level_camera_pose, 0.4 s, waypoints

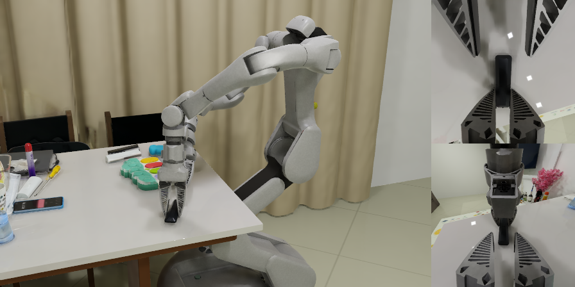R -136 751 1637, -8 49 -87, -100 0 10, 57. L -147 808 1519, -2 97 -22, 100 0 -9, 39. Camera 827, 0 34 94, 100 0 0
R466688659492549413400500510057 L463702630498597478600500491039

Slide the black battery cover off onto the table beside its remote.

R466700650492549413400500509057 L463702630498597478600500491032
